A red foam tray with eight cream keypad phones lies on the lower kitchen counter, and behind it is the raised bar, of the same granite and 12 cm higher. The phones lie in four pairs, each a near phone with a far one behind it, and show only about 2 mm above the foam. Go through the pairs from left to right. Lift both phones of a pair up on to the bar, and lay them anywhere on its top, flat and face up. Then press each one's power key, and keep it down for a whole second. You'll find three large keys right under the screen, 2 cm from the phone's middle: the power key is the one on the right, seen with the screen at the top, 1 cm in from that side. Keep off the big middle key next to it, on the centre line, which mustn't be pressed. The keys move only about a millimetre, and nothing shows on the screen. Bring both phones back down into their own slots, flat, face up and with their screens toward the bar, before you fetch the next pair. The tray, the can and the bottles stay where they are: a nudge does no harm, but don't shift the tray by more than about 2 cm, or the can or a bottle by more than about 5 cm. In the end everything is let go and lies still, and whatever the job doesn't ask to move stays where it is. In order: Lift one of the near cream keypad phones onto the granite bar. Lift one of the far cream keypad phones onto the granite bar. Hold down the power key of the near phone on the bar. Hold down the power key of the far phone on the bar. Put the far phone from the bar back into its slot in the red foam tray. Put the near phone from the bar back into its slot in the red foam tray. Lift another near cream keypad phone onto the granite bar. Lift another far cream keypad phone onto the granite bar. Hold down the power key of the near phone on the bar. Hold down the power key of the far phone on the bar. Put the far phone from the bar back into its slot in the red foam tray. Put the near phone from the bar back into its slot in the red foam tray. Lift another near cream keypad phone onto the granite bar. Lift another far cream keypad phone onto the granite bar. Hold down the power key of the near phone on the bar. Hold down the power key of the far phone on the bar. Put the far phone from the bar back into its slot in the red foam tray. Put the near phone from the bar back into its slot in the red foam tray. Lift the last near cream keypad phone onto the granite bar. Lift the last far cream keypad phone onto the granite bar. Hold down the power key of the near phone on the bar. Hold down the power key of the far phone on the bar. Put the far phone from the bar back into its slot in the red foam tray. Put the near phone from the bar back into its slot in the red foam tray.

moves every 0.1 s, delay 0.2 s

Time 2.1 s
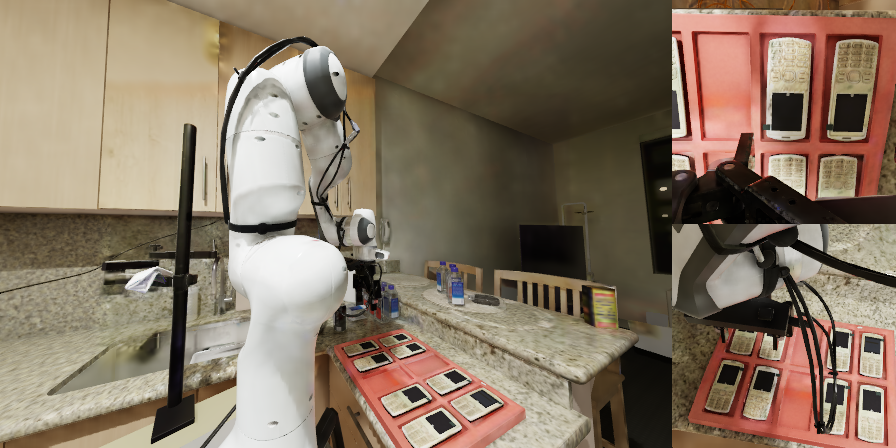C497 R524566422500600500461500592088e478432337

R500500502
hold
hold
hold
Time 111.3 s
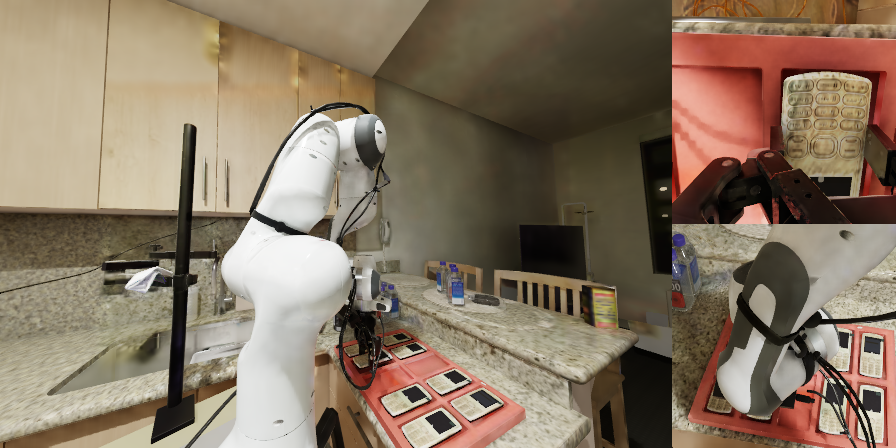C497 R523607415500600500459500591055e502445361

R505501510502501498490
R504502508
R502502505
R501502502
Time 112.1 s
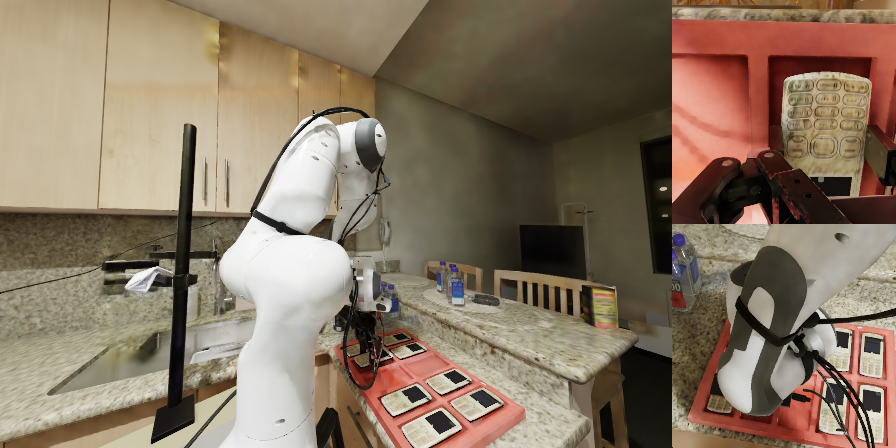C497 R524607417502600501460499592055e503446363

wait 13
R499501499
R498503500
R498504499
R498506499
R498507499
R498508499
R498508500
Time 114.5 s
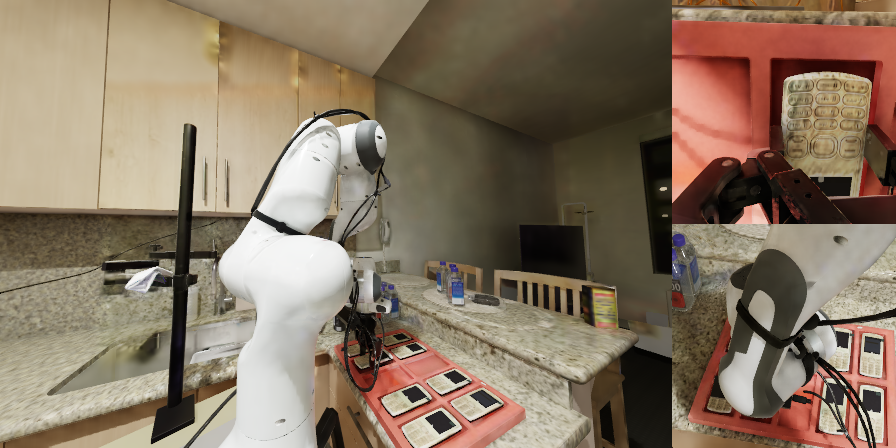C497 R524609417502600501460500592055e503447363

R499505500
R499504500
R499504500
R498504500
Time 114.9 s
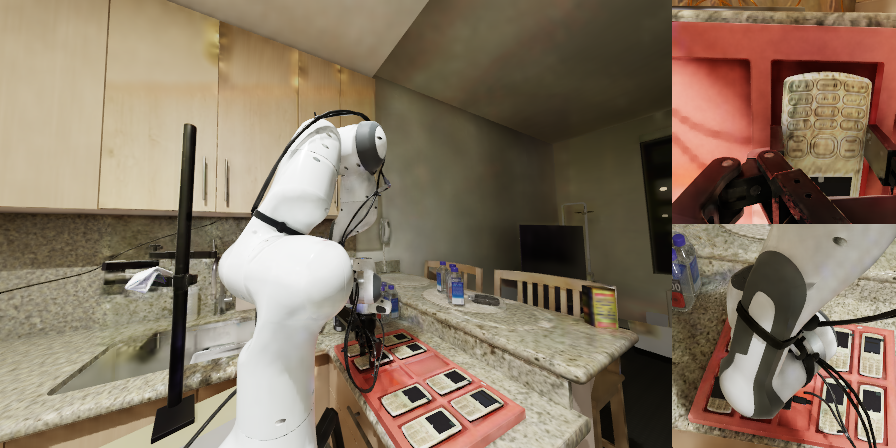C497 R524609417502600501460500592055e503447364

R499503500
hold
hold
hold
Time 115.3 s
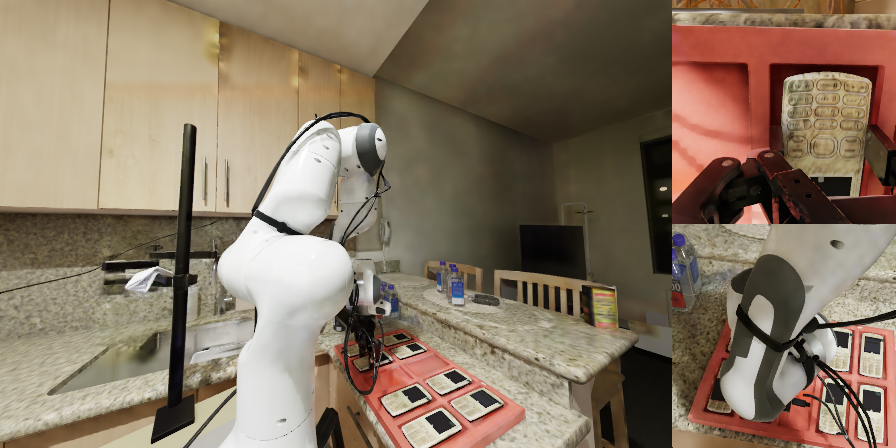C497 R523610417501600501460499592055e503448365

hold
R500498501500500500531
R500497500500500500531
R500487500500500500531
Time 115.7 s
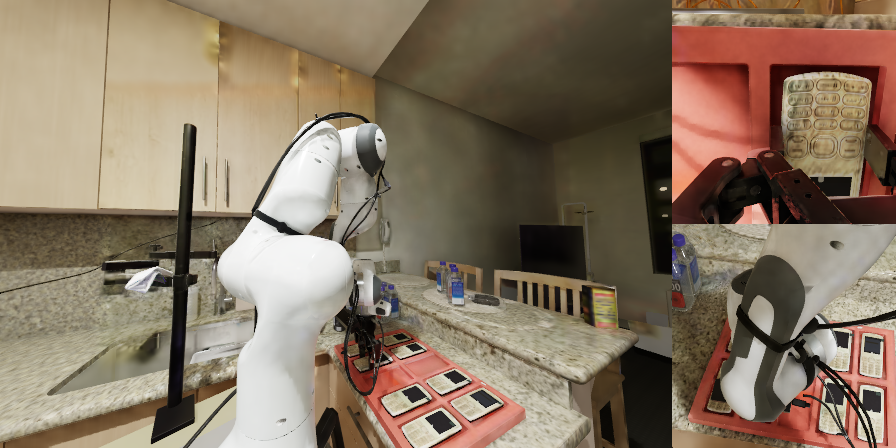C497 R523610417501600501460499592055e503448365

R500477499500500500522
R508469480500500500513
R516464457
R524470430
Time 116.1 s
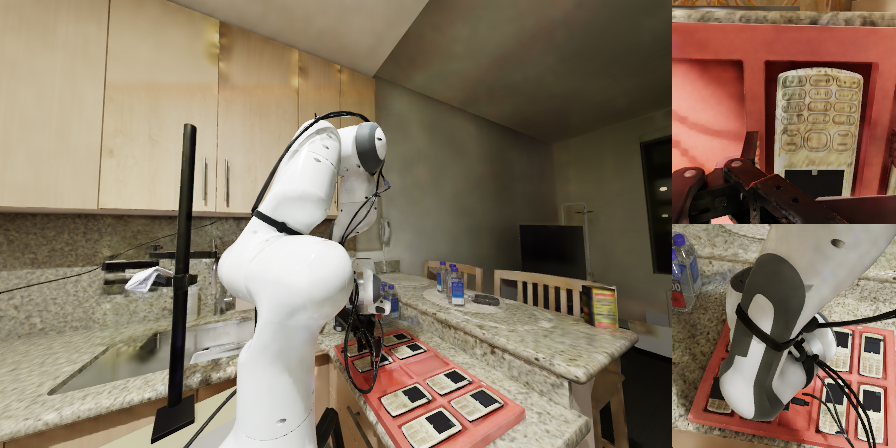C497 R523608418502600503460498592084e503447363

R529478413497500502500
R526488413497499502500
R522495420
R515501438
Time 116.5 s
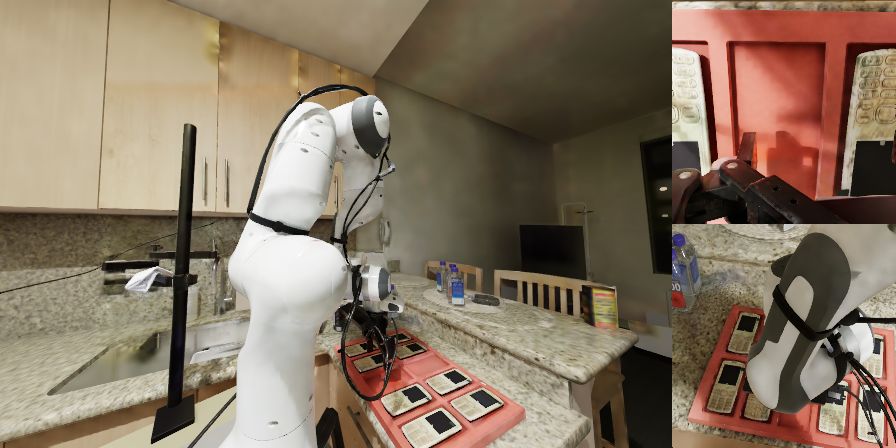C497 R532602402501600502461499592086e502442353

R511505450
R507509466
R504513476
R501515486
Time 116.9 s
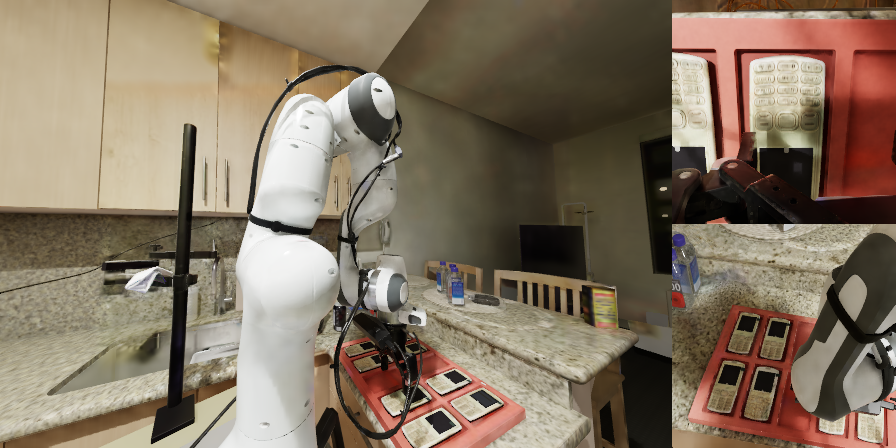C497 R538603384500600500462500592086e504440346

R499518492
R497516497
R498514499
R499512500
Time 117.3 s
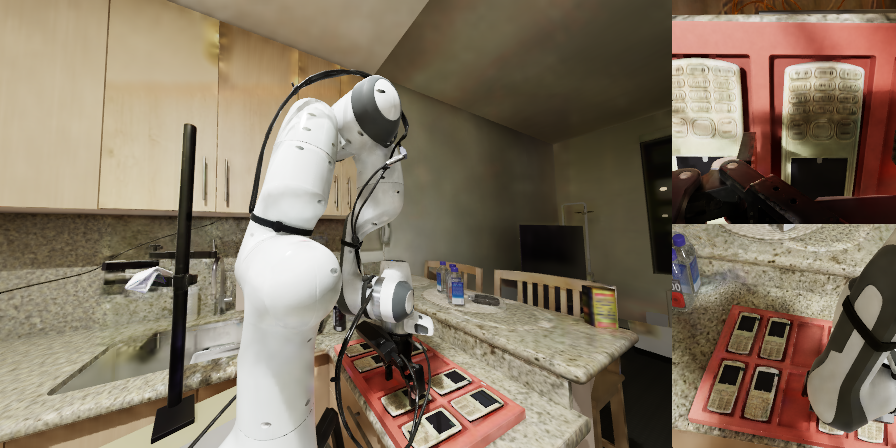C497 R539607379501600501461500592086e507442347

R501510500
R502507500
R502505500
R502504501
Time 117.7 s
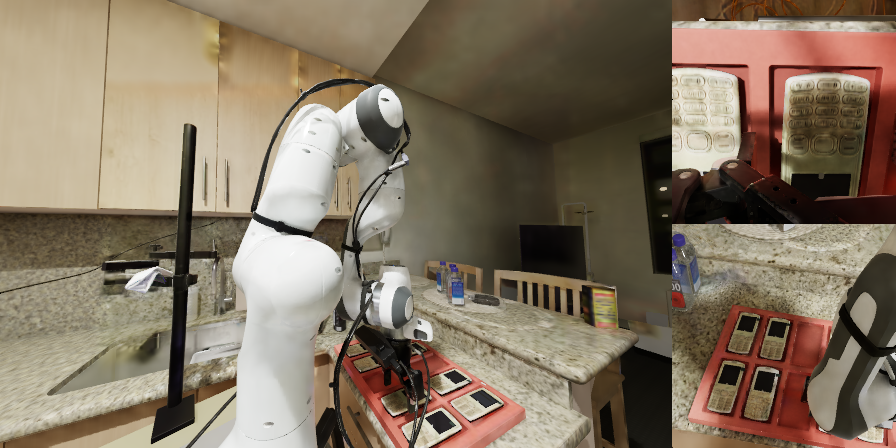C497 R538609379500600501461499592086e509443350

R502503501
R502503501
R502502500
R501502500
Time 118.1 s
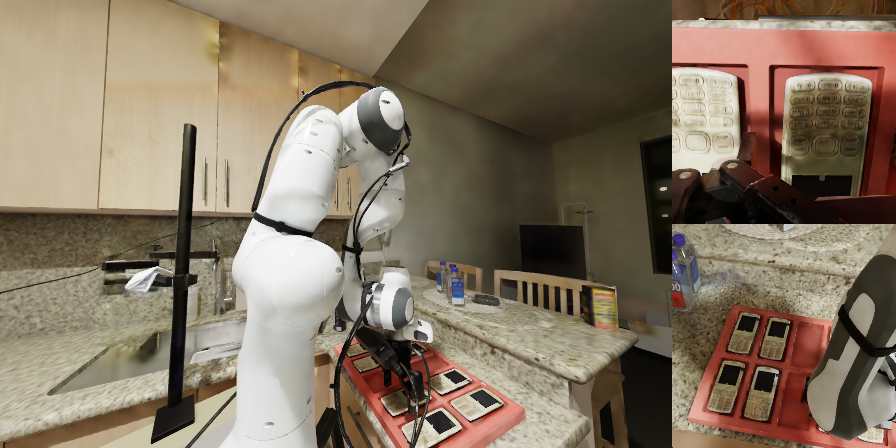C497 R538610379500600501460499592086e510444351

hold
hold
hold
hold
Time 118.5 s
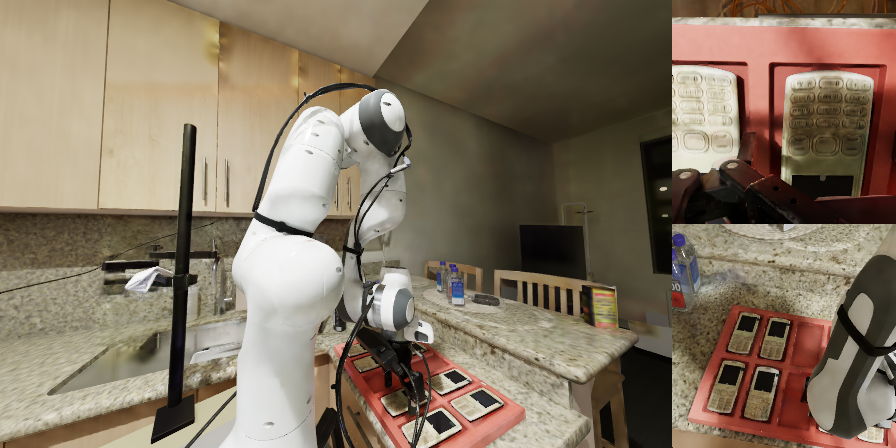C497 R538611379500600501460500592086e511444351

hold
R500499500500500500484
R500499499500500500484
R500499499500500500481
R500500499500500500491
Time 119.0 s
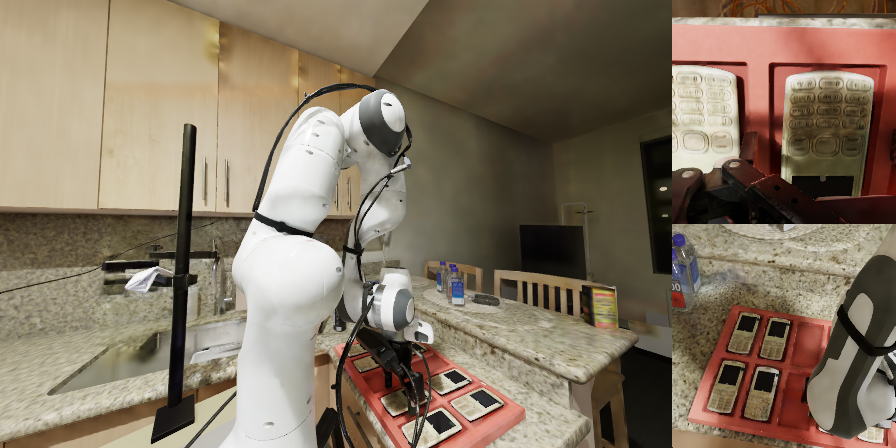C497 R538611379500600501460500592079e511445351

R500500499500500500491
hold
R500500499500500500493
R501501498
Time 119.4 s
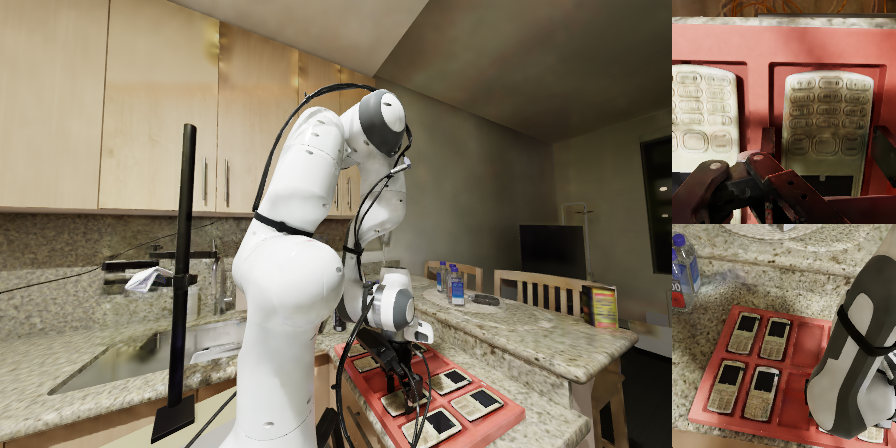C497 R538611379500600501460499592063e511445351

R501501497500501501491
R501502496500501501495
R501502495499502501484
R501502495499502501485
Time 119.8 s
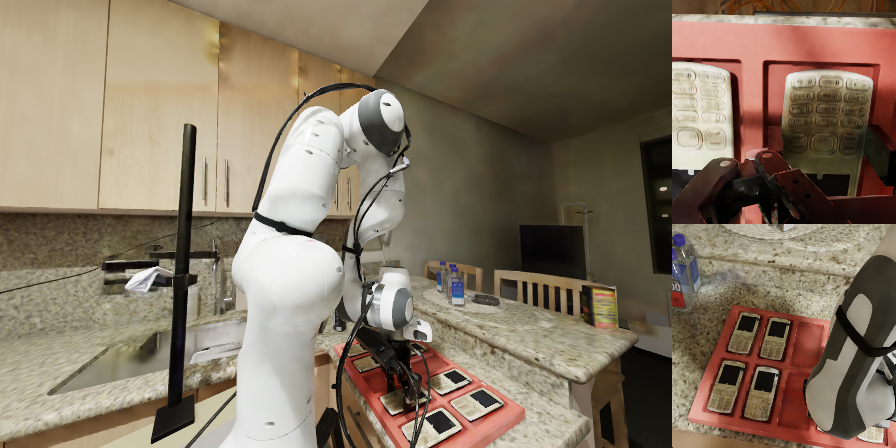C497 R538610380501600501459499591056e510444351

R500491493499502501485
R498480492499502501485
R504457494
R510435498
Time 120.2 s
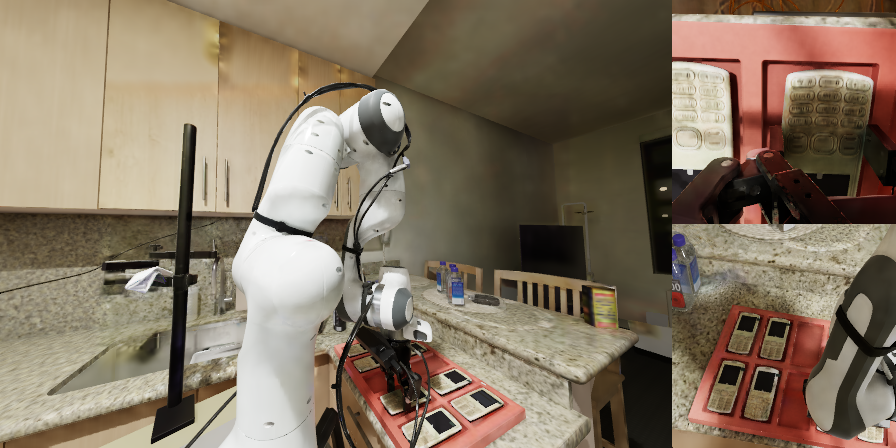C497 R538610380500600501460499591055e509444350

R531427507
R548427512498499498490
R563440520498498498490
R570453529
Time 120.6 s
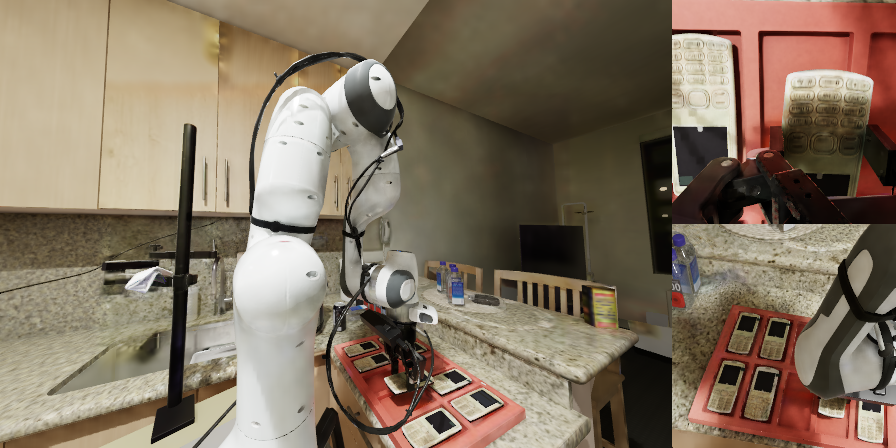C497 R542600382498600503461497592055e503438342

R573464535
R575471539
R578478540
R581482541499499503490
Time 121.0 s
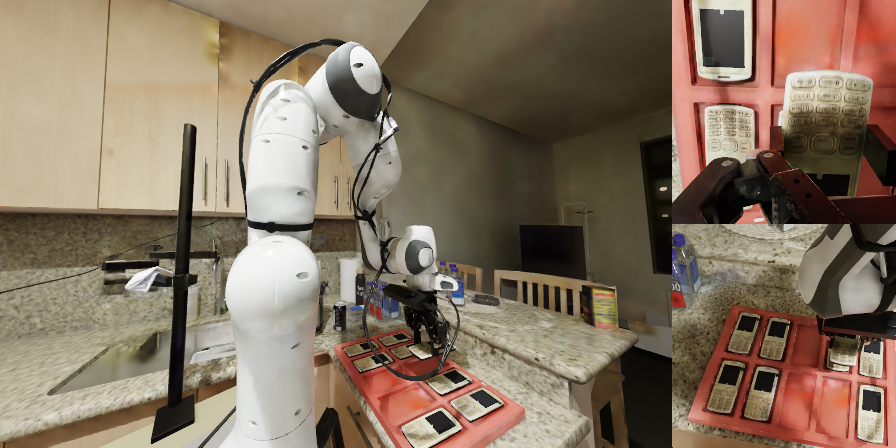C497 R564582390502600501460500592055e498436339

R583487542499499503490
R584490544499499503490
R585495546499499503490
R585498547499499503490
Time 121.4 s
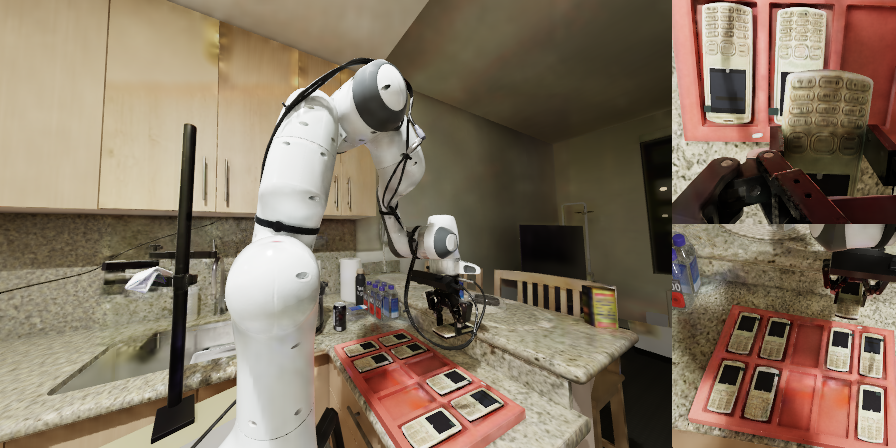C497 R588574400502600501460500592055e510441341

R584502548499499503490
R584504549499498502490
R579507547
R574509545
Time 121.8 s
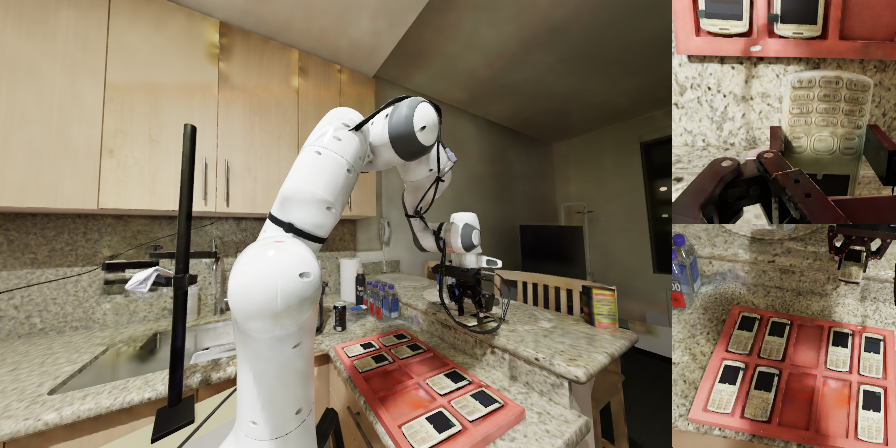C497 R612572411502600501459499591055e525453346

R562513539
R553516534
R538519527
R527521521
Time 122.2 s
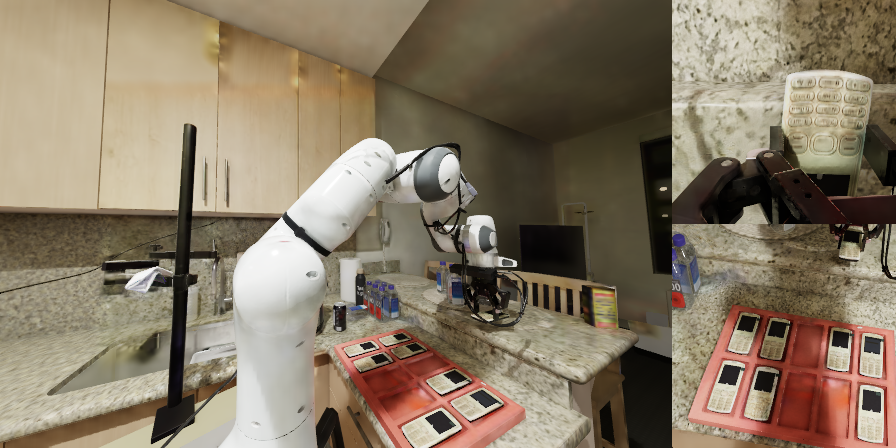C497 R630574419501600501458499591055e537468353

R516519516
R509515512
R504509509
R501505507
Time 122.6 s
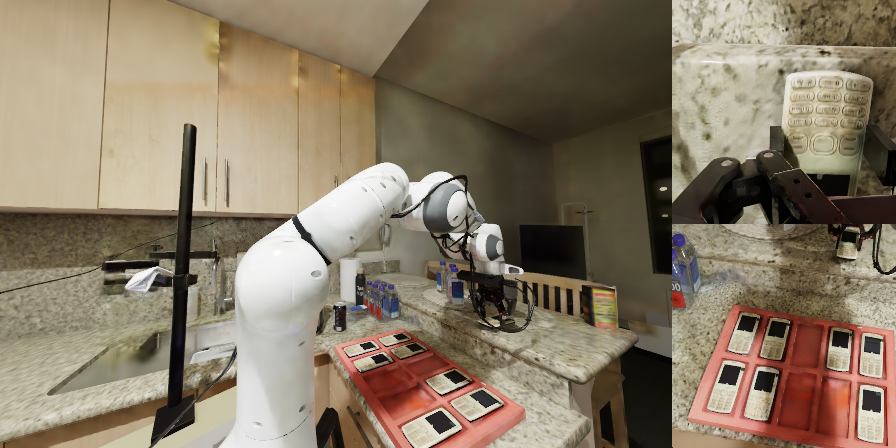C497 R639582424501600501458499591055e543484358

R500502506
R499502506
R499502505
R499502505
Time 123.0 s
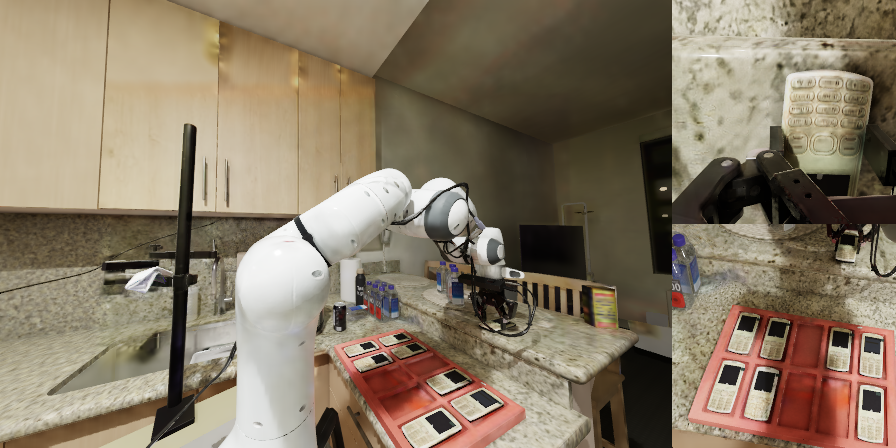C497 R640584425501600501459499591055e544487359

R499502505
R499502505
R499502505
R499502505
R499502505
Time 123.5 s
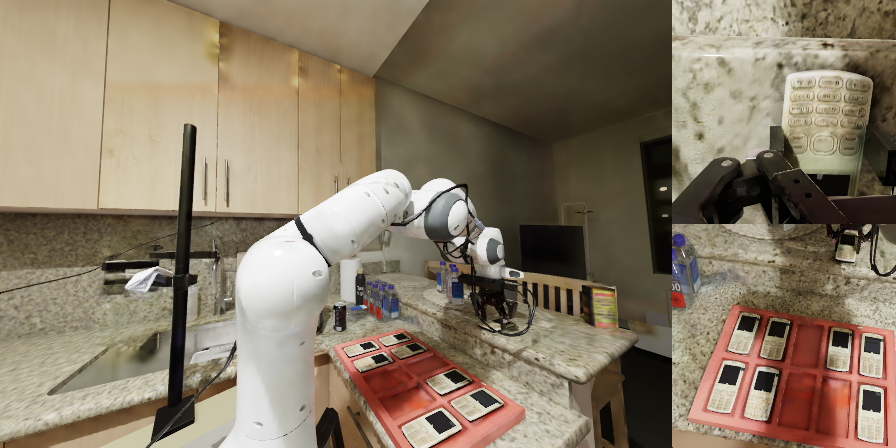C497 R640584425500600501458500591055e544487359

R499502505
R499502504
R498502504
R498502503
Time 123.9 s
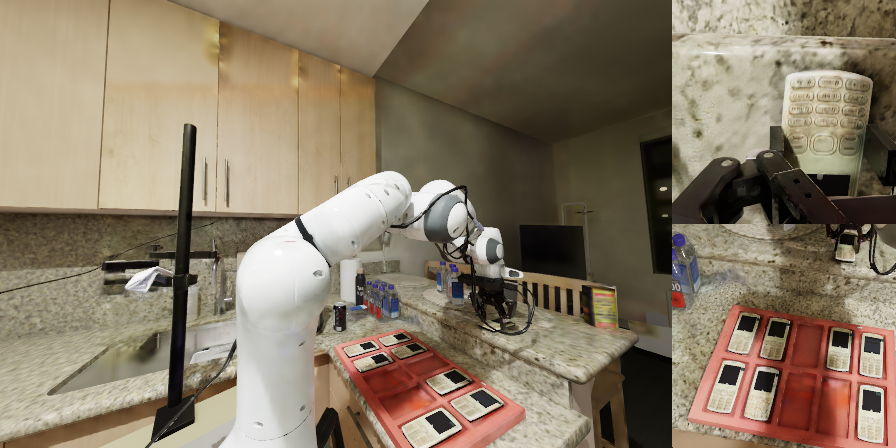C497 R641584425500600500458500591055e544488360

R498502503
R498500502501500501531
R499499501501500501531
R498487501501500501531
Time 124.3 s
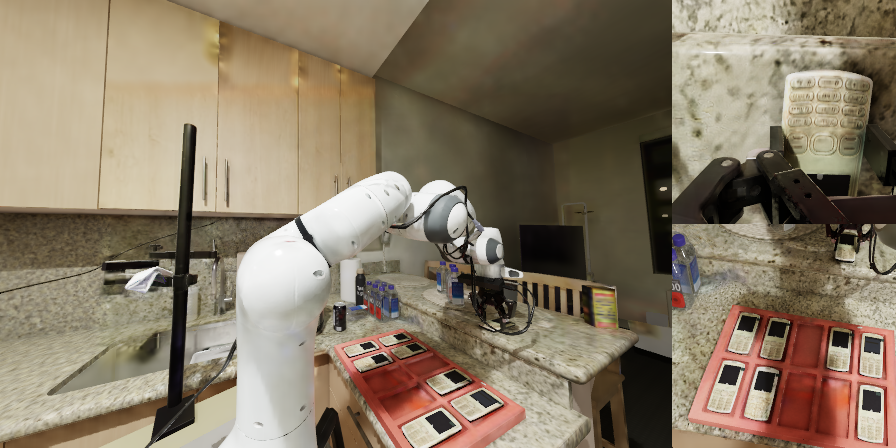C497 R641584425500600500458500591055e544488360

R497474500501500501522
R482466491501500501512
R465462482
R444467471
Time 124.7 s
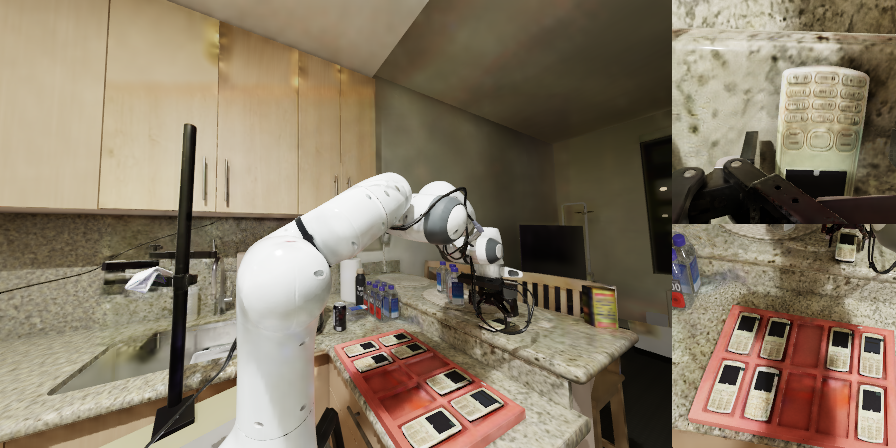C497 R641583426501600500458500591085e544488360

R427474462501502502500
R411485453501503502500
R398494445501504502500
R385510438499504504500
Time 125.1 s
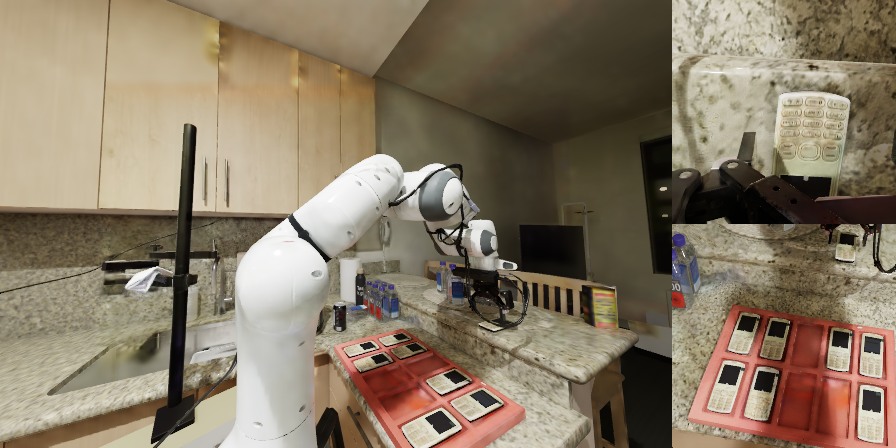C497 R634576424502600501456500590086e539475356

R373527432498504505500
R369543430498504506500
R374549431499504504500
R391548438500505502500
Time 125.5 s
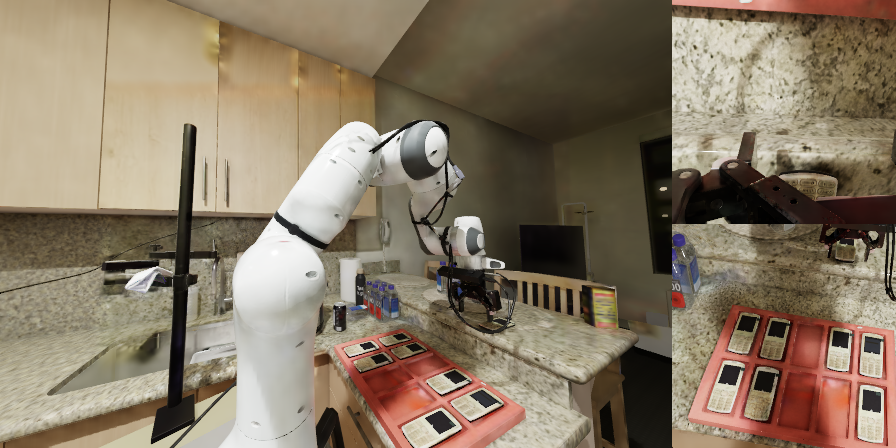C497 R618574416504600502456500590086e530458350

R409543446501505500500
R433537457501505499500
R453535466500504499500
R471528476500504498500
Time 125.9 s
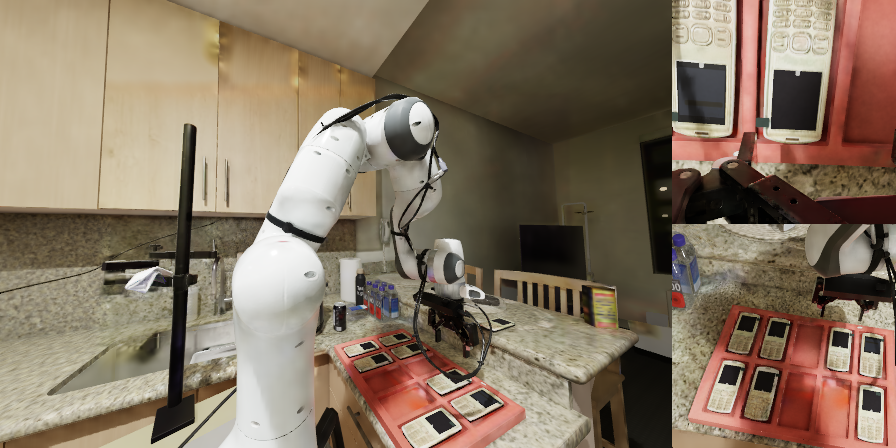C497 R588593403499600501457499590086e522450347

R482525485500503498500
R488521491500503498500
R490517493500503499500
R492513494501503499500
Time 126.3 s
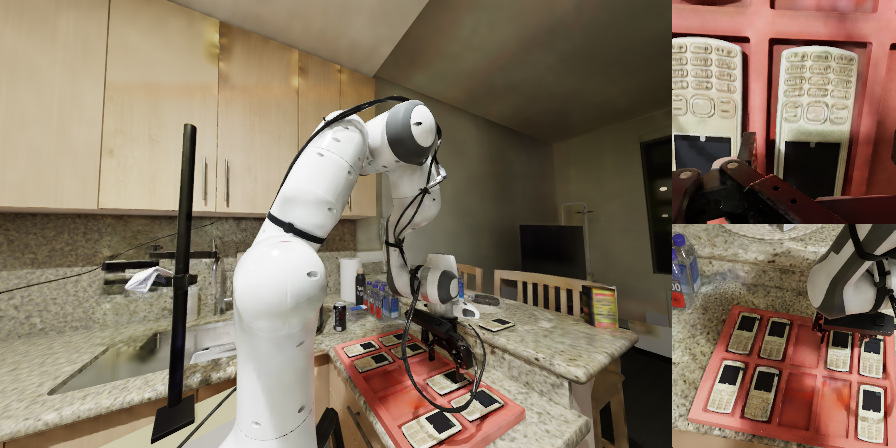C497 R578605396499600500458499591086e524452348

R494509494501503499500
R495505494501503499500
R496503495500503499500
R496500496
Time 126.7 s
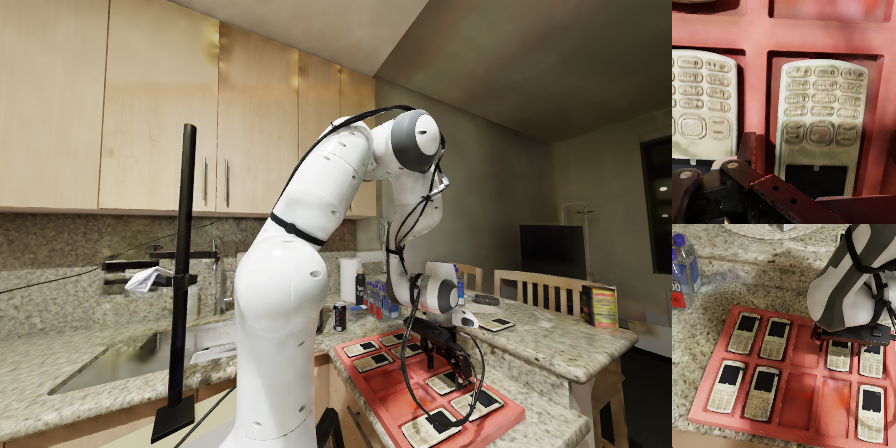C497 R577610395499600501458499591086e526454349

R496498496
R496497496
R495497496
R495497495
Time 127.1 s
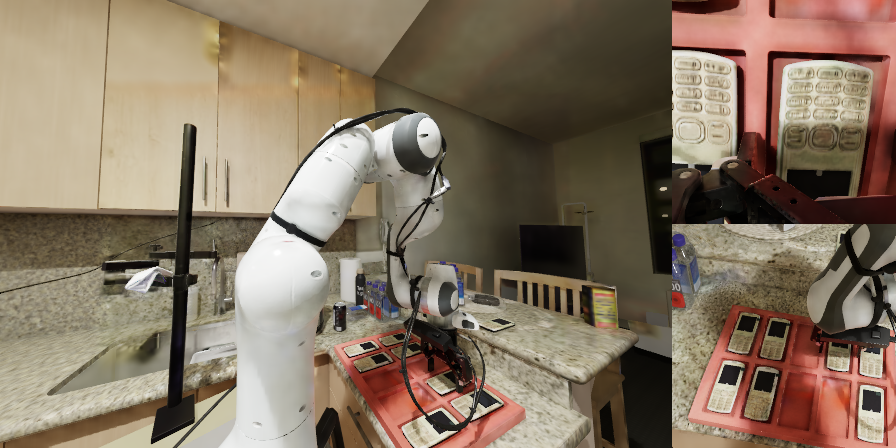C497 R577612395499600500458499591086e527455350

R494497495
R494497496
R495496497
R497495497
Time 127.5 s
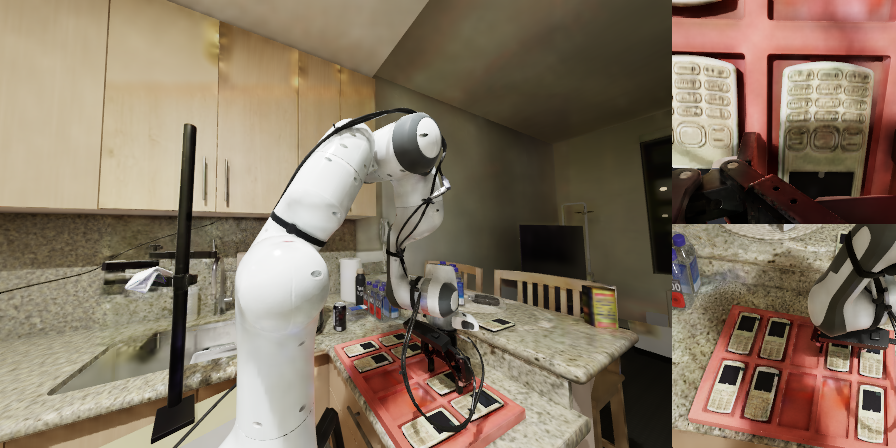C497 R577612395499600501460499592086e527455350

R499494498
R500495499
R500497499
hold
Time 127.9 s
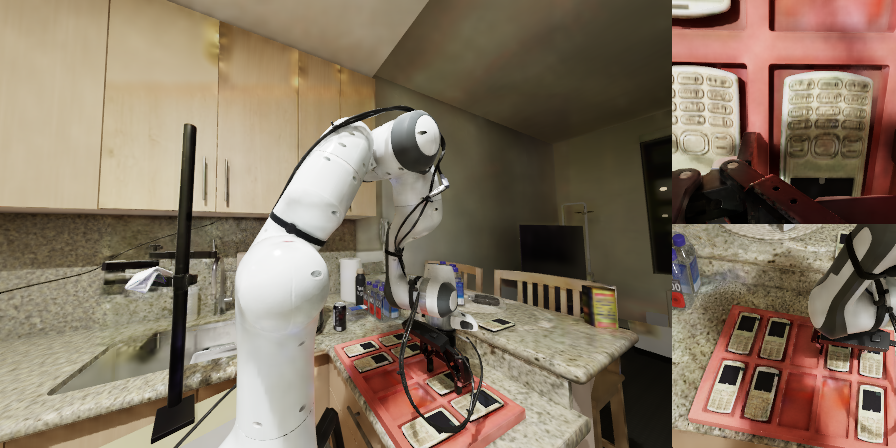C497 R576611394500600501461499592086e526454350

hold
hold
hold
hold
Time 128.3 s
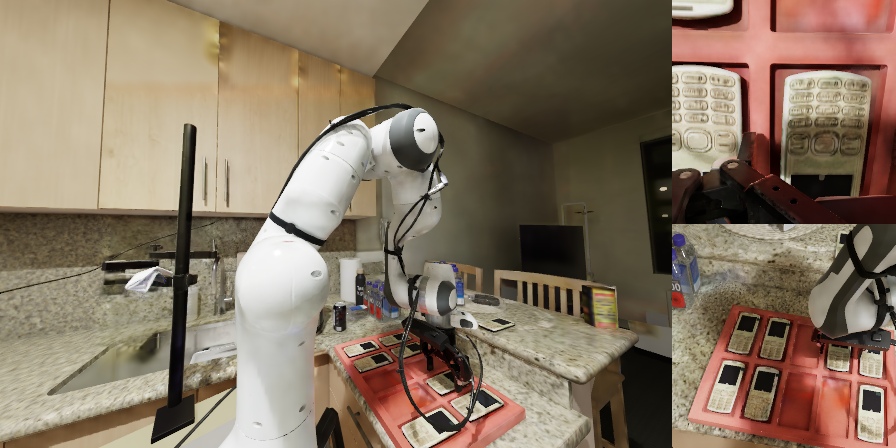C497 R576610394500600501460499592086e526454349

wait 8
R500503501
R500504502
R500504502
R500503503
R501503503
R501502503
R502502503
R502502503
R502502503
R502502503
R502501502
R502501501
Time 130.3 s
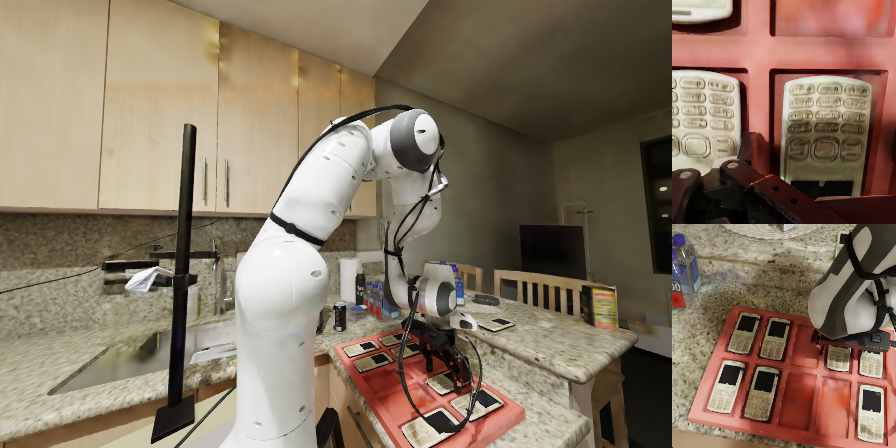C497 R575611394499600500460499592086e526454350

hold
hold
hold
hold
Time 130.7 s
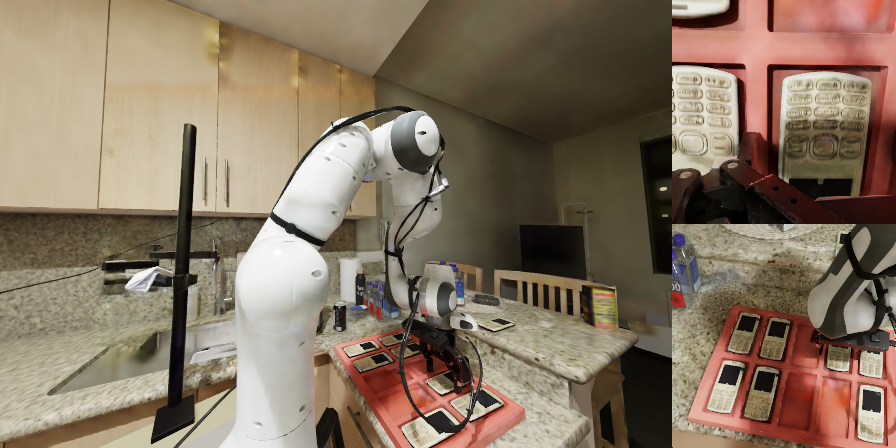C497 R576612394499600500460499592086e526455350

hold
R500499500501500499460
R500500500501500499460
R500500500501500499460
R499500500500500499467
R500503495500501500477
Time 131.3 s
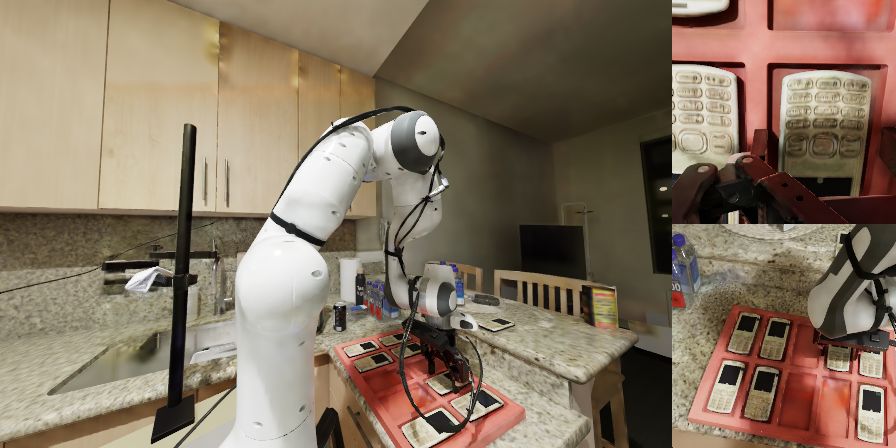C497 R576611395500600501460499592069e526455350

R500505493500501501485
R499505495500501501485
R499505495500501501485
R497494493
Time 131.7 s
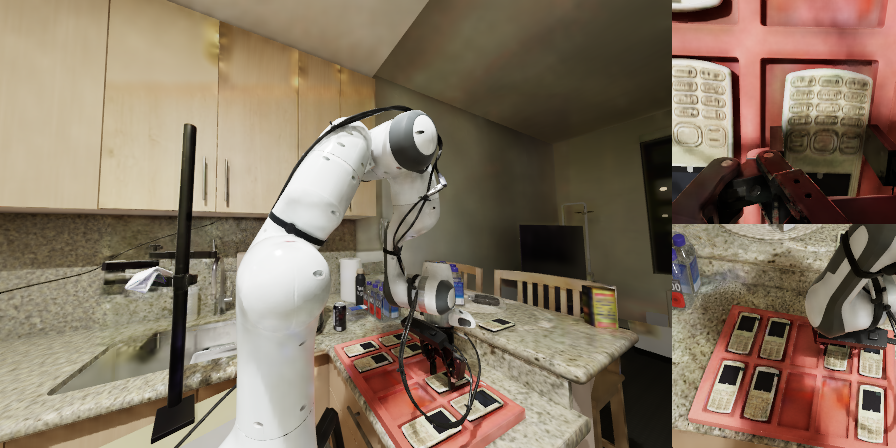C497 R576610396501600501460499592055e525453350

R496484492
R498461492
R500438491
R514419496
R528409499500498500490
R543416502
R554427506500497501490
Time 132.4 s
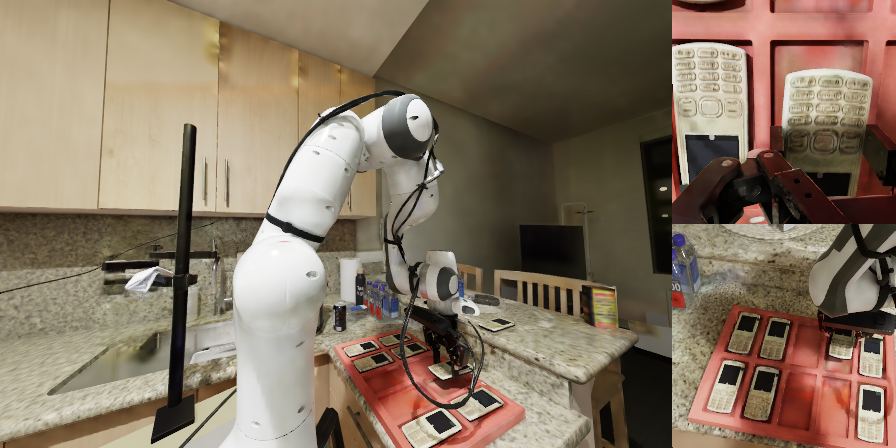C497 R579602395500600501462499592055e521449346

R565447510501497502490
R573462514501497503490
R580479516502498504490
R585491518502498504490
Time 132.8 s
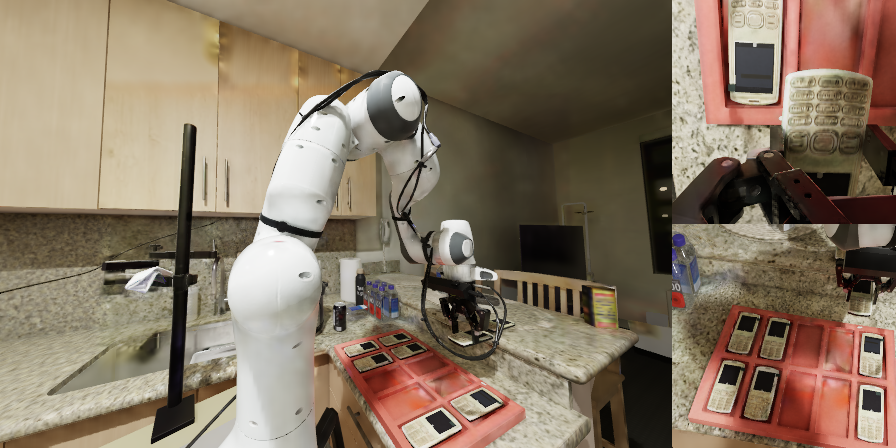C497 R597577395503600499461502592055e516445342

R589501519502497504490
R590505519502497504490
R585507519502497504490
R580508518502497503490
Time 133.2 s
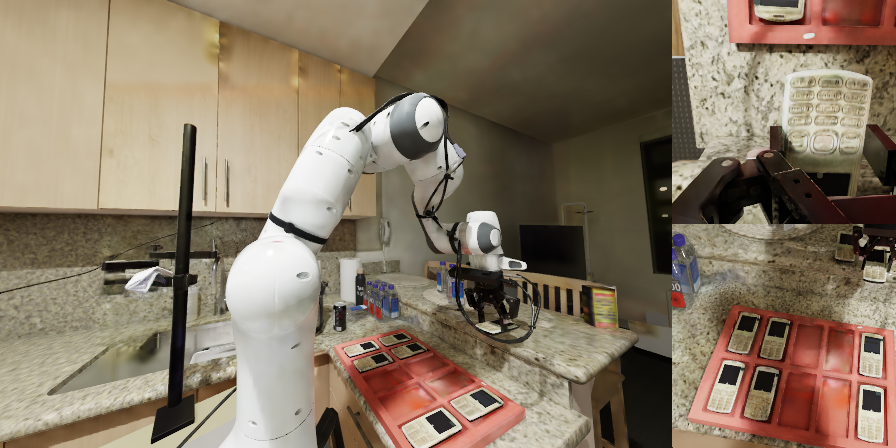C497 R621572398503600500460502592055e527454344

R567511516501497502490
R555513515501497502490
R539516513501497502490
R527517511500497501490
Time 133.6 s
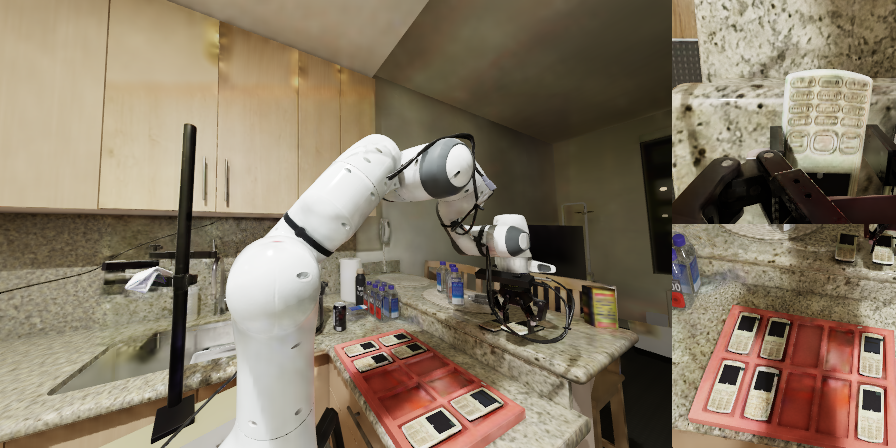C497 R642576401501600501460500592055e540470347

R517515508
R510511506
R506506504
R504502503
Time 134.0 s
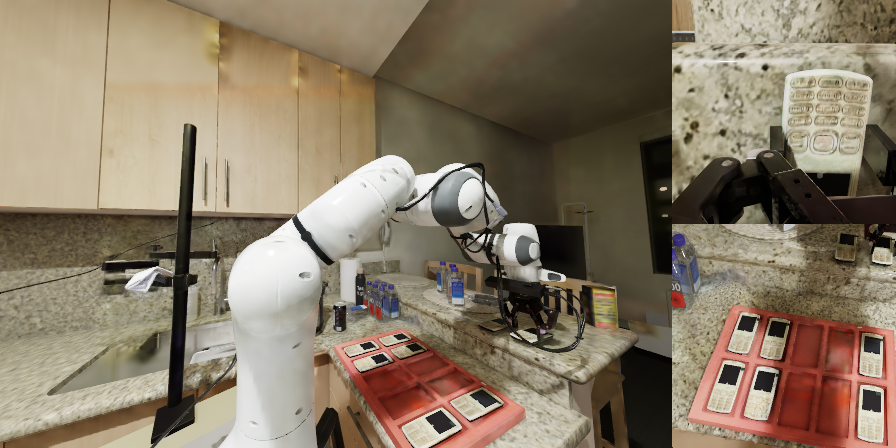C497 R649583403501600501460500592055e546481350

R503500502
R502502502
R502502502
R502502502
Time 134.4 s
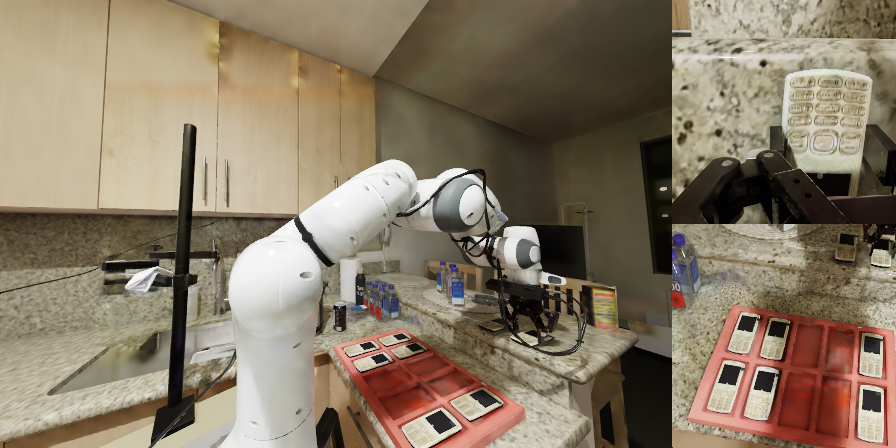C497 R650584403501600501460500592055e547484351

R502502502
R502502502
R502502502
R502502502
R502502502
R502502502
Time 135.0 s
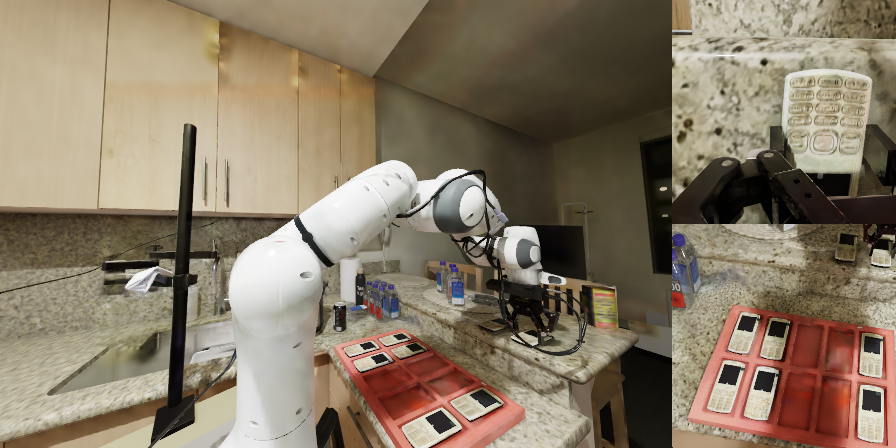C497 R650584403501600500459500591055e547484351

R502502502
R502502502
R501500502501499500514
R501499501501499500513
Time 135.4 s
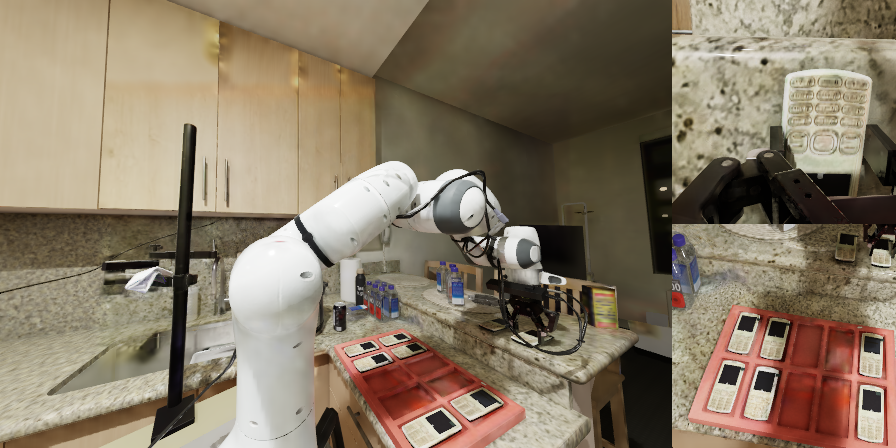C497 R650584403500600500458500591055e547485351

R501490501501499500513
R501480502501499500506
R497469512
R491462522501501501500
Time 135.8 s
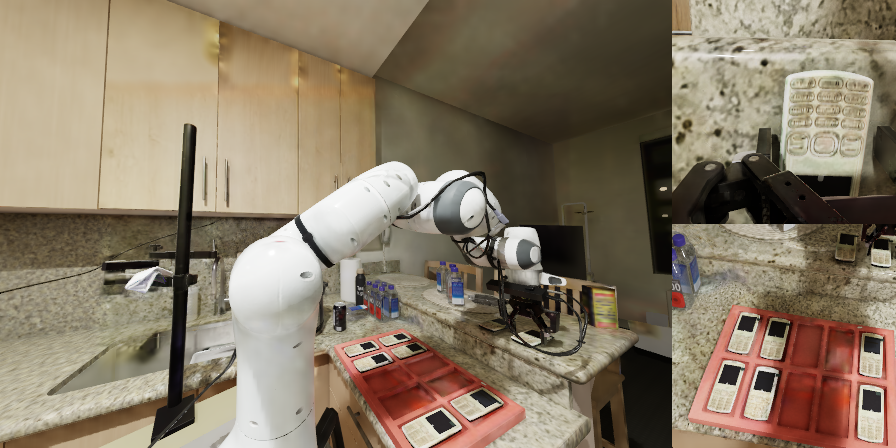C497 R650584403500600500458500591068e547485351

R483468535500502501460
R477477544500503502460
R477490543501503502460
R479500537501503502460
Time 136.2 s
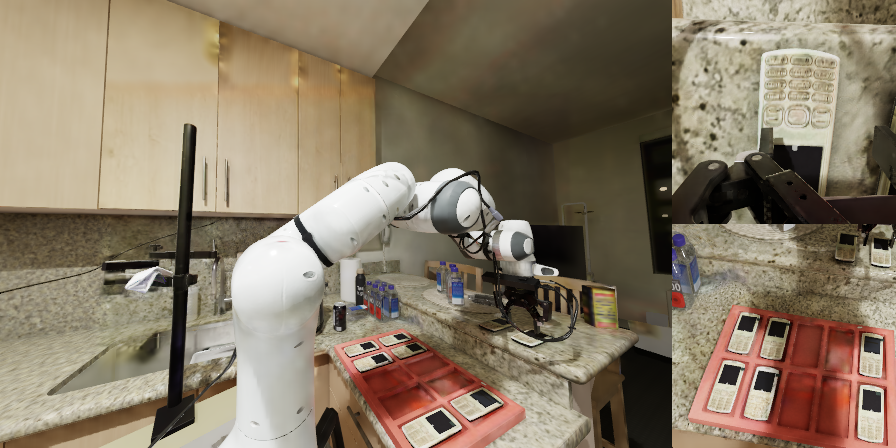C497 R650578409502600501458500591061e546484353

R487507523501503502460
R493511512501503502465
R498509504501503501475
R501507501501503501484
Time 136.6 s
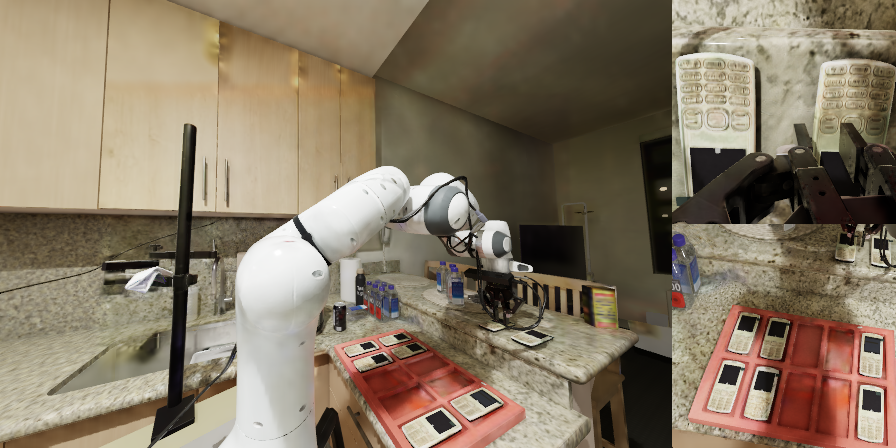C497 R644579421501600500458500591021e544485358

R502501501501502500495
R502497502
R502495502
R501495502
